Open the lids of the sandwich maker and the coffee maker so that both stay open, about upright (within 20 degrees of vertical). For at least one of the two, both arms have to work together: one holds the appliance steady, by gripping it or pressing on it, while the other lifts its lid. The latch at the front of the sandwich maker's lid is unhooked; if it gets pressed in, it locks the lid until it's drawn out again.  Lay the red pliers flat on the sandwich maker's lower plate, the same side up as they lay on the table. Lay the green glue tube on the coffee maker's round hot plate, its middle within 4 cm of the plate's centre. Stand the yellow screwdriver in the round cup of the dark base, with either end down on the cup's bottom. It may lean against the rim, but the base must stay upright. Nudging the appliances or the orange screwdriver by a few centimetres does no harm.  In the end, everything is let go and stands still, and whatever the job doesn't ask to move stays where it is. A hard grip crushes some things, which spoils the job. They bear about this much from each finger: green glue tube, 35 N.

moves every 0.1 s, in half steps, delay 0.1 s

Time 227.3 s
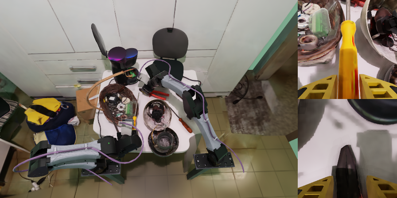C557 R490732418452583530545494589034 L476713336519560578598488485020

R487496507514506505505
R479484510513504507500
R479490506509502507500
R482500500506500505500
R482510496
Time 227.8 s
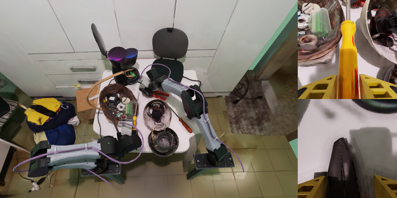C557 R492739419454582535549491586051 L476713336519560578598487485020

R485522492
R487534489500500500500
R487530489
R487524489
R487522489
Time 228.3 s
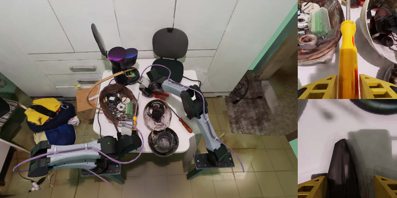C557 R492740420453580537550490586051 L476713336519560578598487485020

R487522487
R489524487
R489524487
R491524487
R495522489
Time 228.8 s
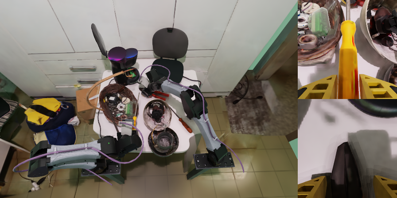C557 R490740420453580537550489586051 L476713336519560578598487485020

R501522494
R504518498
R504516498
R506516497
R506516497
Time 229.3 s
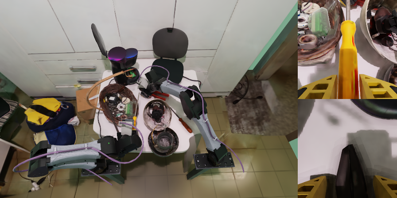C557 R489740419452580537550489586051 L476713336519560578598487485020

R506516497
R506516497
R506514497
R505514494
R505514494
R505514494
R504514496
R505514494
R507514495490498499496
R507514493486498503500
R505514490486498503500
R509512489488498501500
R509512489488500499460
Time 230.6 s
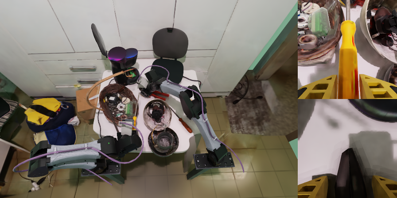C557 R488740420450579536549491586048 L476713336519560578598487485020

R509512489490500497460
R511510491490500497465
R511510491490500497465
R511510491492500497465
R515502487490500495490
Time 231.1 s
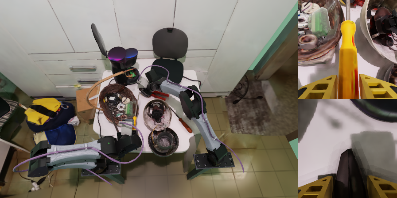C557 R488741419449579535549493587036 L476713336519560578598487485020

R518494482489500493490
R520484478487500491490
R520474478487498491490
R518454480491496491490
R513436485495496493490
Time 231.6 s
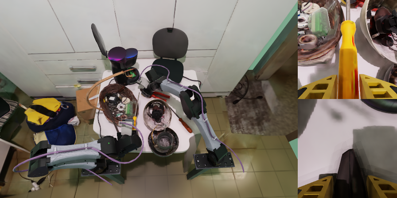C557 R490741417453583530549496587035 L476713336519560578598487485020

R504410496
R495386510508494503490
R481368526517494510490
R472350541529494517490
R470360543530494521490
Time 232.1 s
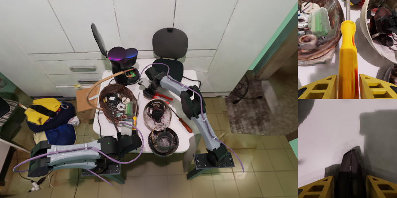C557 R494739413461590519549503587033 L476713336519560578598487485020

R472380539530494519490
R475394534526494519490
R472396536528496519490
R470394537530496521490
R468394539530496521490
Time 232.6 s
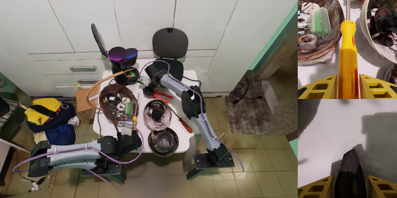C557 R494735413461590519548502588033 L476713336519560578598487485020

R470396537528496521490
R470402535528496519490
R477418526523498516490
R485438515515498511490
R489454509511498509490
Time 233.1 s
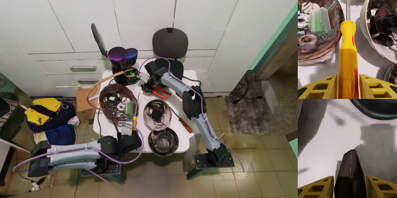C557 R491727417456586526547497588033 L476713336519560578598487485020

R493476505505498507490
R496494502
R498506498
R500510496
R502510498
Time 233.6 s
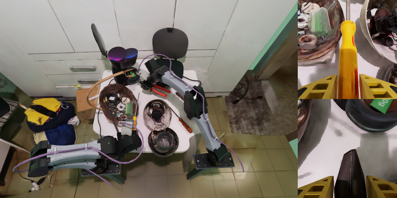C557 R490722418452583530546495589033 L476713336519560578598487485020

R502510498
R502510498
R502508498
R502510498
R502508498
R502508498
R514482519502508504490
R524456541505516509490
R551422579514528519490
R569390613521540528490
R588384633525546535490
R593378642528550539490
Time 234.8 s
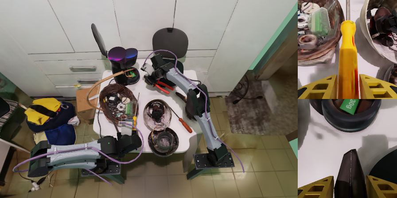C557 R499717429451578538557496582033 L476713336519560578598487485020

R584402633529546537490
R571428621525540535490
R541464600521530528490
R520498586516522524490
R493544568509514515490
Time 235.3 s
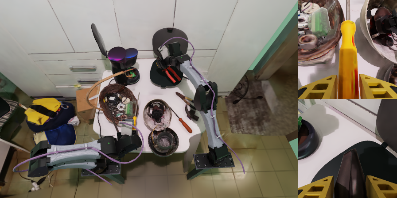C557 R518701453452562563578497563033 L476713336519560578598487485020

R479578554501508508490
R476584540498504504490
R479570532
R480552524
R478542524504504504490
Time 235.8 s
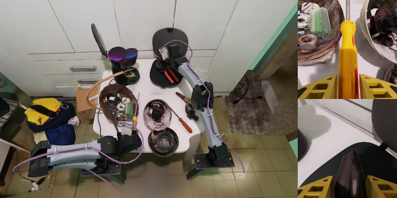C557 R518711459453561564580499560033 L476713336519560578598487485020

R480554524502504502505
R482570520
R484582519496504500500
R484590517494504499500
R487586513494504499500
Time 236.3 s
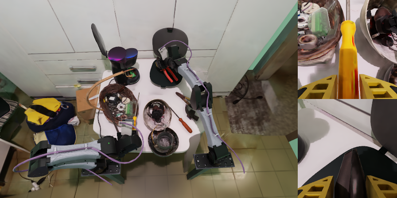C557 R517712461452558566580499560033 L476713336519560578598487485020

R489578509492504499500
R489570505492504499522
R489568505492504499522
R490570503490504499513
R492576501488504497500
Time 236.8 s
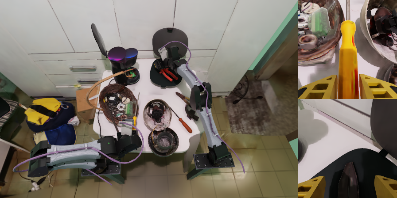C557 R516713463452556567580498560054 L476713336519560578598487485020

R492572499488504497500
R494556497490502497500
R501506488
R510460481502500502500
R517430468503502508500
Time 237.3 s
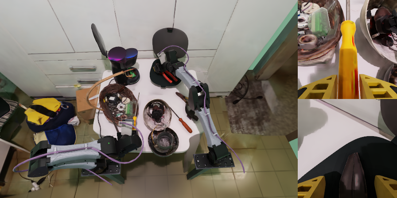C557 R515724462452561563581501559054 L476713336519560578598487485020

R518394458507502515500
R521340432509504527500
R524320402506502537500
R521322369504500545500 L523454512517510492490
R516330357503500551500 L546406527536522483490
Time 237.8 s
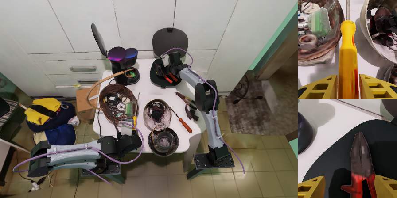C557 R519715447450562561582511556054 L476713336520560578598488485020

R511352348499500554500 L559376530550530477490
R507370342497500556500 L561362532559532472490
R506382338494498558494 L554378527562530478490
R500386333494498558494 L546400523562528484490
R494386333496496560495 L539432516555526493490
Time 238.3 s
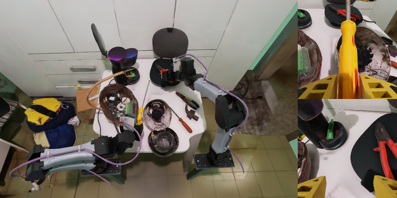C557 R524695417437549561578538550050 L486694340540533585592484463020

R492388330498496560500 L535446511551524497490
R492394334500496560500 L529462507540520498490
R492400336502496560500 L524480504530516501490
R481406343505494557500 L518486502518512498490
R474414351505494553500 L512490499510510497490
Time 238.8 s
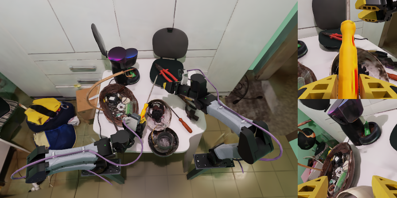C557 R523679388425529559562561549047 L490689343547514587588496453020

R458432375504494545500 L508492497507510495490
R450452397501494534500 L506494497505508492490
R454474433498496522500 L504496496505508492490
R466488457497500514500 L504498496503506492490
R490492483501506510500 L502500496503506494490
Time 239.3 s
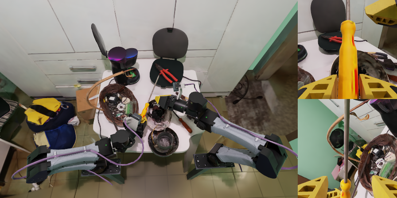C557 R508668359412508547537575556047 L491688344549512586587499451020

R504498498501508506500 L502494496502504496490
R512502505502508502500 L500494498
R514504503502506500500 L500496500
R514504501502506500500
R514504501502506500500
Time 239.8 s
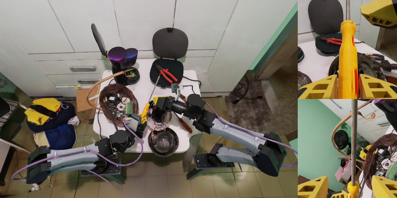C557 R507667357412506548535576555047 L491688343551510585586497449020

R512502501
R510496499
R508488499
R506488499
R502494498
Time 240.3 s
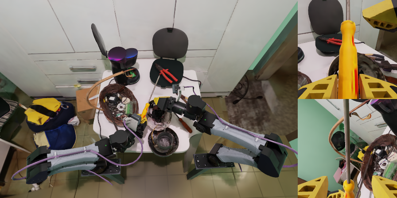C557 R508668358414506550536576554047 L491688343551509585586497449020

hold
hold
hold
R485500513502500500492
R470496523504500500492
R459498530504500498489
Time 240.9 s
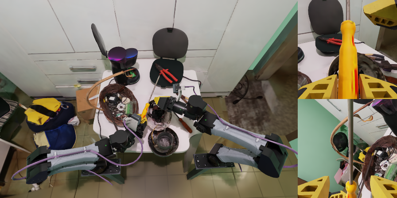C557 R508667358414505550536576554042 L491688343551509585586497449020

R457492532504500498492
R459476524508498503489
R460470518508498503493
R469474513508498503488
R479478510506498503491 L502502496
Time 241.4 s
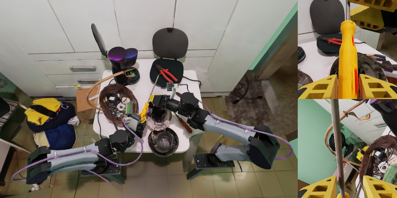C557 R501670363414507550537576553025 L491688344550509586586497450020

R487480505506498503495 L502500496
R489484507 L502500496
R489484507
R489486507
R491486505502500500482
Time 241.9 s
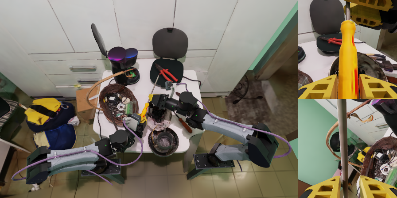C557 R500669363414506550537575554018 L491688344550510586586497450020

R494488501502500500482
R498496502500500500495
R498496502500500500495
R498496502500500500495
hold
